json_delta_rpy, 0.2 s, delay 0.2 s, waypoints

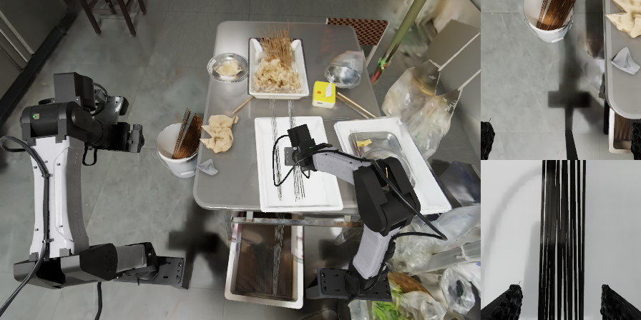R 427 -151 42, 55 -1 -84, 7 -100 6, 56. L 272 355 317, 46 0 -89, -1 -100 0, 94. Camera -89 24 865, 51 4 -86, 7 -100 0

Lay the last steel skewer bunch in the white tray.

{"right": {"position": {"x": 9.2, "y": 8.2, "z": -5.2}, "rotation": {"roll": 2.7, "pitch": -1.3, "yaw": 1.9}, "grip": 0.60}, "left": {"position": {"x": -0.1, "y": -0.1, "z": 0.1}}}
